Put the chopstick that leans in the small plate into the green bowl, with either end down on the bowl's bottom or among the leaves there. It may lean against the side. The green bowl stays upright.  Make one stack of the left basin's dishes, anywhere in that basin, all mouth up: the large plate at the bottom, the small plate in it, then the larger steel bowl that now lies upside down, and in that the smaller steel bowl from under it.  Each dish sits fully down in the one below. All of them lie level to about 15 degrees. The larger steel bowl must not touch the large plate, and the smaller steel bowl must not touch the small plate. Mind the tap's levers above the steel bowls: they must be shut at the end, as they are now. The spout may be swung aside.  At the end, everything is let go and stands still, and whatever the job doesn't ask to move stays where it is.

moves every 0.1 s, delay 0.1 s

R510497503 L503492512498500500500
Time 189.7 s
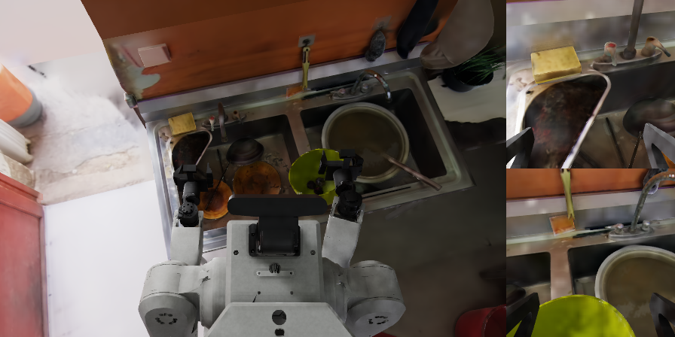C571 R570789368499538592600500502090e544813223 L448820366500537593600500500089e453810208

R523494506500502500500 L505485524496501500500
R531491508500503499500 L507477534497501500500
R530490509e535509515 L507472537499501500500
R529491509500502499500e539508514 L507476534497501500500
R531492509 L507478533497501500500
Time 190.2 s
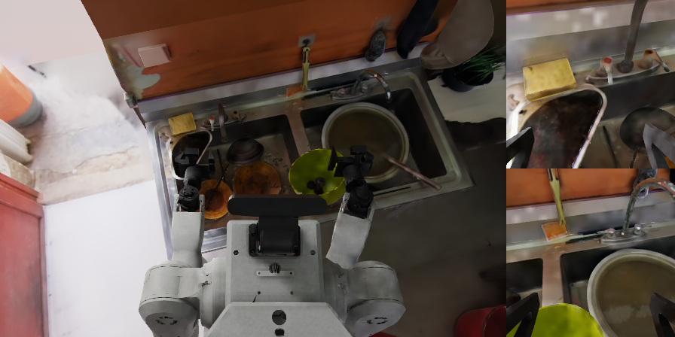C571 R579785370498538593600502501090e550815228 L451813378502543590600499498089e453815222

R536491510500503498500 L512478533498500500500
R535489511 L518481531497500500500
R527492509500502500500 L516487523e501505532
R528491508 L523492515e505502520
R531491509500502500500e528502515 L531498509
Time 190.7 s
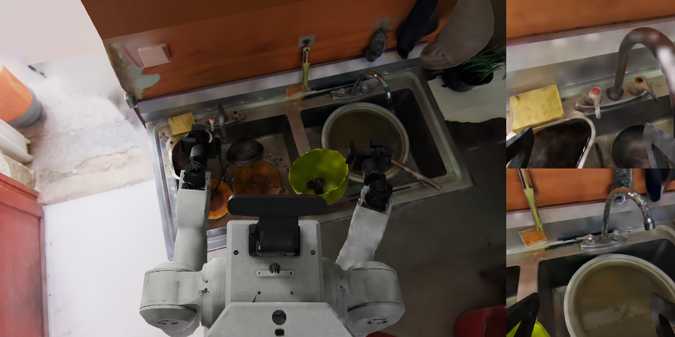C571 R593781374502538593600501497090e562818236 L457804391502547588600499498089e455819241

R530492508500503499500e527501512 L530503506
R531491509500503498500 L532502508
R533490509 L536501510
R530492508 L532500509e511500511
R532490508499502498500e581484492 L531499514e508500517
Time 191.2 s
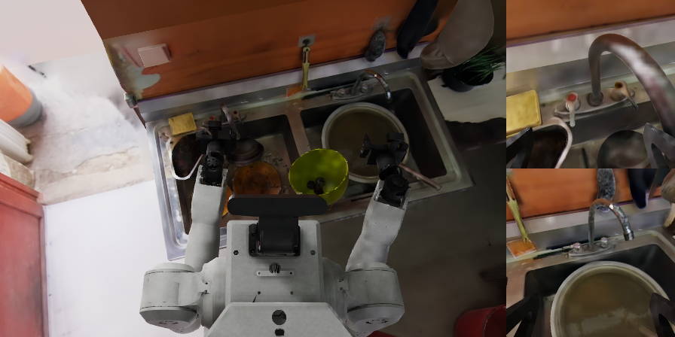C571 R605777378503536593600503495090e575818241 L470805395500547588600501499089e460819246

R538490508498503498500e573483497 L531499520
R535493507498502499500e555485501 L524499519
R526494505499502498500e537489501 L525499520500501500500
R513497502 L528499521e506499525
R503501500 L513502503497504499500e486501511
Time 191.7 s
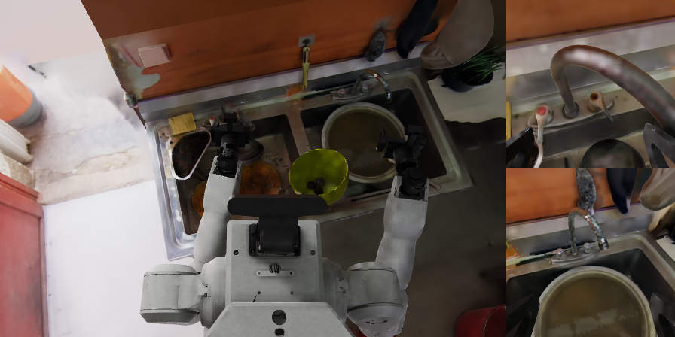C571 R616773381506537593600502493090e598813241 L481806401501548588600501498089e464819253

R501503500 L496505483495508499500
R503502500e517493493 L483507476496506501500
R502500500e522490492 L478513474495504503500
R502501499 L482514472494506501500
R503498500 L482513469493507501500
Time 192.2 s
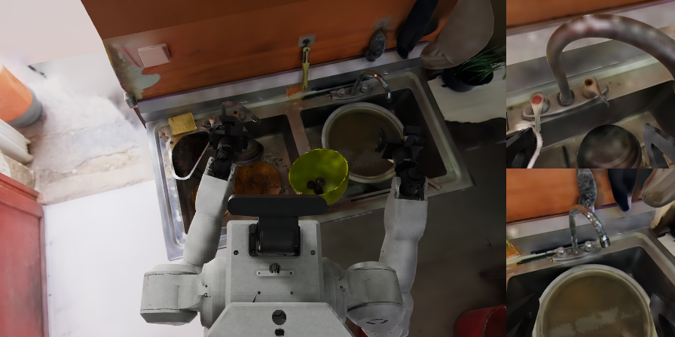C571 R616775380506538592600502493090e603811238 L481808396510554583599499488089e452819253

R502499501 L475516468493507504500e410485491
Re523488492 L474521464491509505500e406479490
Re528485490 L474525460490510505500e408474487
L473530456489511505500e410469484
L471532454488511505500e412465483
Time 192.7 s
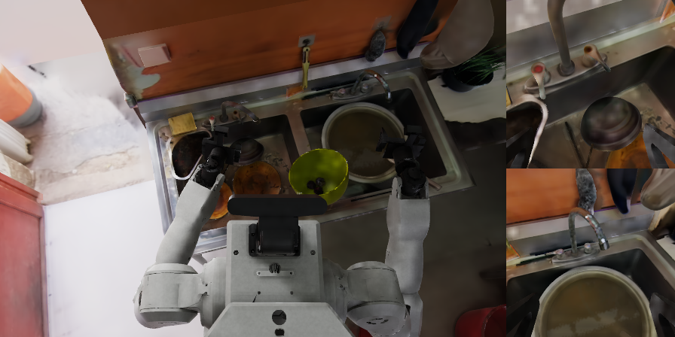C571 R616774381506537593600501493090e609808236 L475813386517562577598499479089e425815249

Re520488492 L471533453487511506500e415461483
Re527484491 L471534452487512506500e418457484
L471534452487512506500e421453486
L472532455488511505500e426451489
Re522485494 L478526464490509504500e438456495
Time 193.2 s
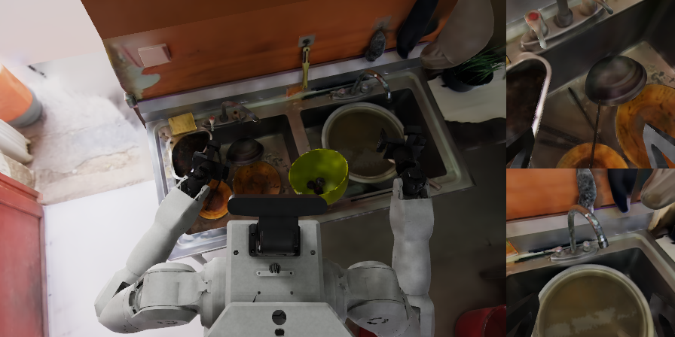C571 R616774381506538592600500494090e616804234 L467822373521571567595501469089e403805244

Re528481492 L480522468491508504500e445458499
R498502499 L483519474493507503500e453461503
L485514480495505503500e462466505
Re521484495 L489511485496503503500
Re526479494 L493507490497502502500
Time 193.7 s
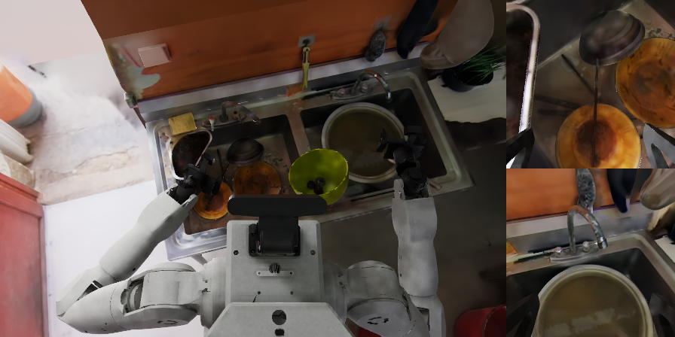C571 R617774381506537593600502493090e622800232 L460831360525580555591500458089e380788244

L497506493e481480510
L497505493499502500500e478476513
Re519484497 L493504495499503502500
Re523480496 L489500502500501503500
L495502499e487484511
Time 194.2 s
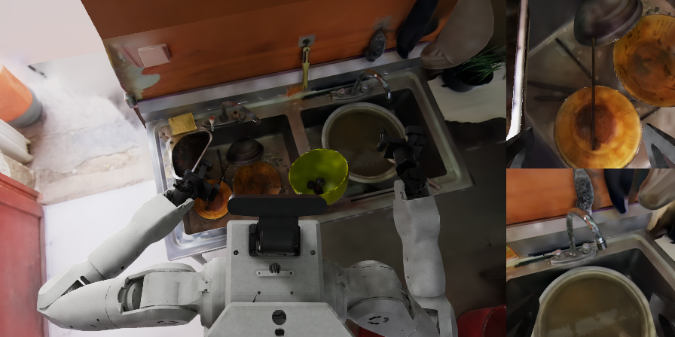C571 R617774381506537593600503492090e628795231 L458834356526582550589500454089e372779247

L500503497e489486509
Re508493499 L497500500
Re508493499 L495496507
L500499503
hold
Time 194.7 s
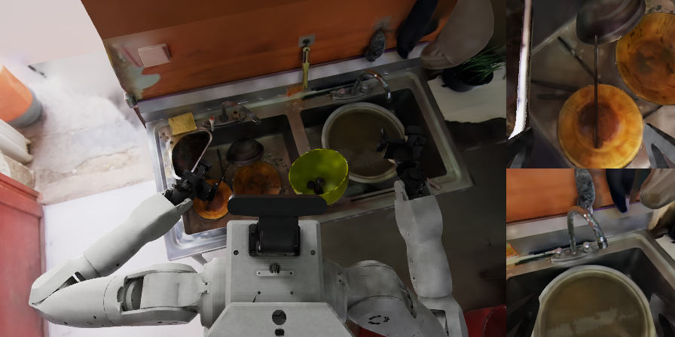C571 R616774380506537593600502493090e632791230 L457834355526583550589500454089e369775249

hold
hold
hold
hold
hold
L506512505498501501460
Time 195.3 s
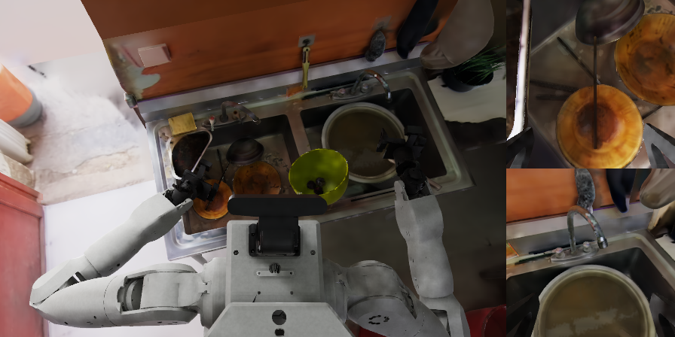C571 R617774380506537593600502493090e633790230 L457834355526583550589500454089e369775249

L513525511496501502460
L517530516496501502460
L519527519497501501475e516518528
L517526519497501501491e513512532
L513526521496500502500e513511533
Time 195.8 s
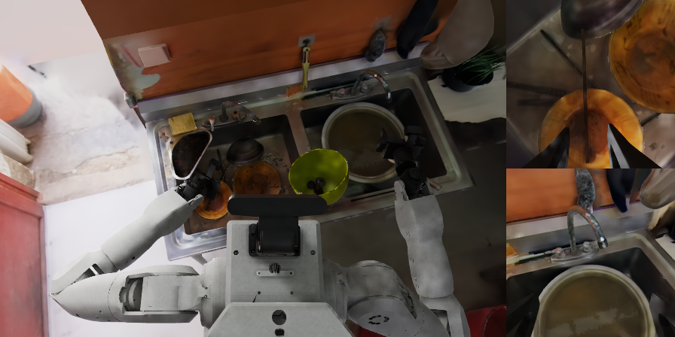C571 R616774380506537593600502493090e633790230 L465847358525587543587499452030e377785256

L509526529498499503500
L512524528
L512523522499500500500e514508526
L508516512e504499522
L504512513
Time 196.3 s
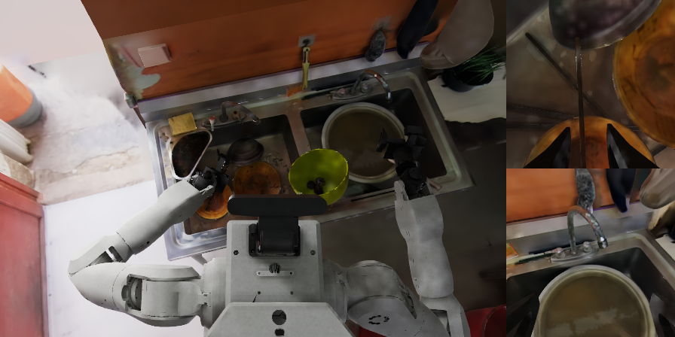C571 R616774380506537593600502493090e633790230 L469860367522589541588500452029e384790268

L499507520501500501500
L501508517
L505510510e502497517
L505509506e499494517
L501505507
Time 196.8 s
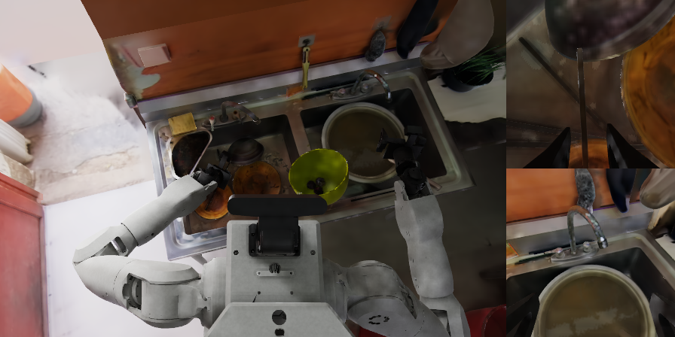C571 R616774380506537593600502493090e633790230 L472867371523590538587499451029e386790275

L497500514
L497502511
L499505506e499495512
L502505505e499494514
L500500506
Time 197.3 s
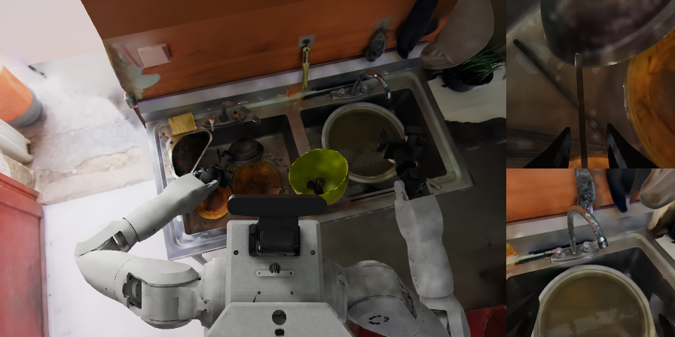C571 R616774380506537593600502493090e633790230 L473870374523590538587499451029e386789279

L497496509
L497498505
L497500502
L497500501
L497499501
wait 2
L497506506
L495511509
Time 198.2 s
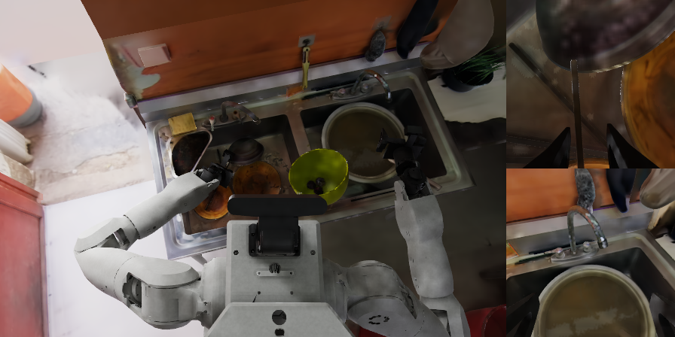C571 R616774380506537593600502493090e633790230 L473870375523589539587499451029e386788282

L494511510
L500506505
L504506502e501497510
L506506502e502496512
L504505505
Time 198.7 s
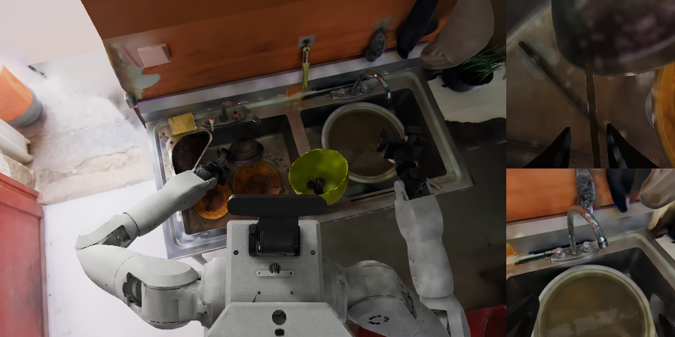C571 R616774380506537593600502493090e633790230 L470875378522589539587500451029e387788284

L500504509
L502505506
L504506503
L504505501
L503503500e501498506
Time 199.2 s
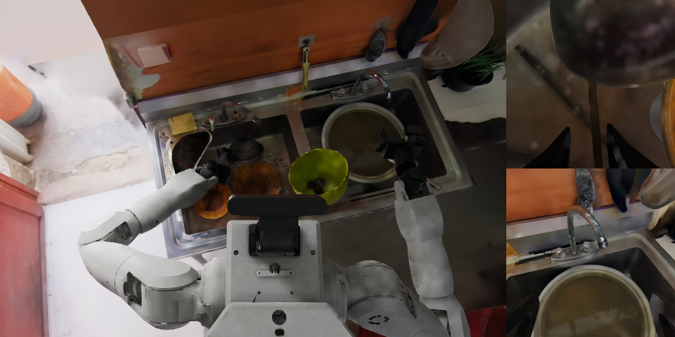C571 R616774380506537593600502493090e633790230 L470877381522589540588500452029e388788286

L503501499e500497506
L501499501
L500498502
hold
hold
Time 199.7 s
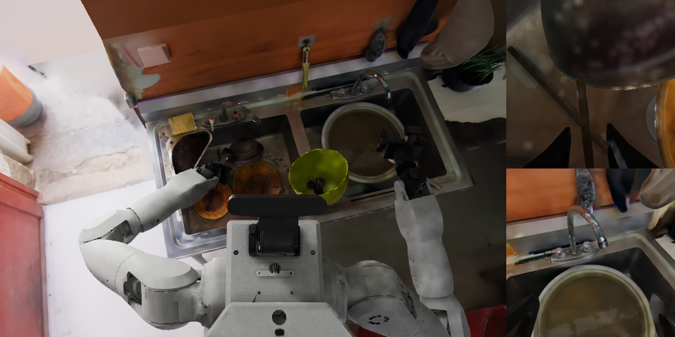C571 R616774380506537593600502493090e633790230 L471878380522589539587499451029e388787288

hold
L500500500499500501470
L499500501499500501470
L499499501500500500484
hold
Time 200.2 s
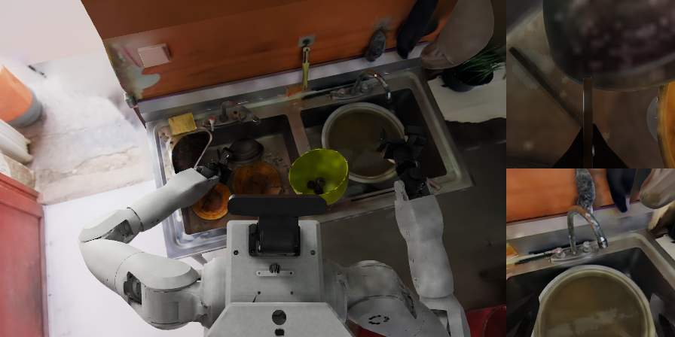C571 R616774380506537593600502493090e633790230 L471878381522589539587500451005e388787288

L503479496502500498500
L506457492503499495500
L512446492504499493496
L512450494504499494496
L523454496504500495496
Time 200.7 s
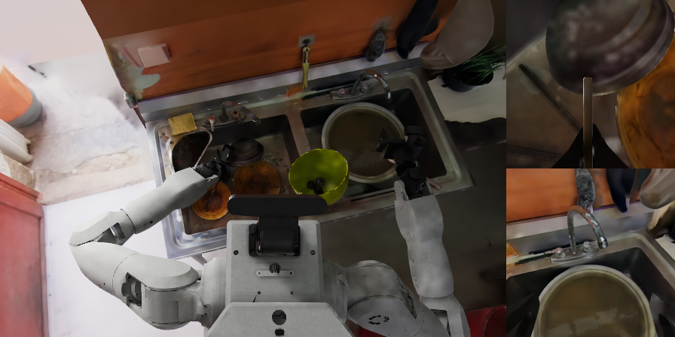C571 R616774380506537593600502493090e633790230 L476861380528586543588496452004e384784286

L530458498504501495496
L536458499504502494496
L539456501504501494496
L540455502504501494496
L541453504504501493496
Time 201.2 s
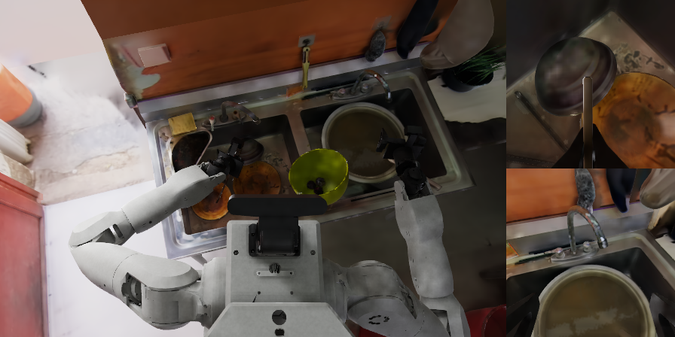C571 R616774380506537593600502493090e633790230 L489841380534580549587492452004e384784287

L540453504504501493496
L538454503504501494496e514503520
L539455502504502494496e516502522
L539452505505502494496
L539452506505501494496
